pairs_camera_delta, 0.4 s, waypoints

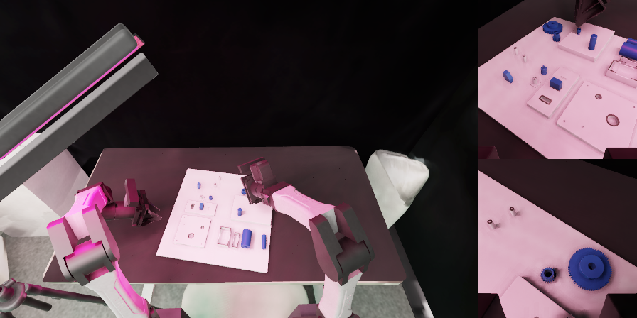R 53 140 955, -30 -1 96, 90 -34 28, 28. L -289 198 893, 81 4 58, 40 69 -60, 28. Camera 882, -1 -65 -76

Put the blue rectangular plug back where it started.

R: position x=-46 y=-29 z=-40 rotation rx=+8.7 ry=+1.6 rz=+9.1 grip=+4 | L: position x=+0 y=+0 z=+0 rotation rx=+0.0 ry=+0.0 rz=+0.1 grip=+1
